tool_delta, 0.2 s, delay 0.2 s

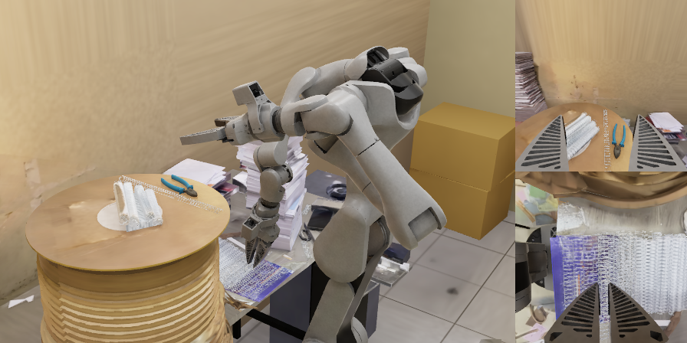R -14 1188 1834, -20 97 15, -78 -25 57, 15. L -135 617 1527, -77 33 55, 57 -2 82, 119. Camera 1255, 0 43 90, 100 0 0

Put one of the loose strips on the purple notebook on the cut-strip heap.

R504594531494500500497
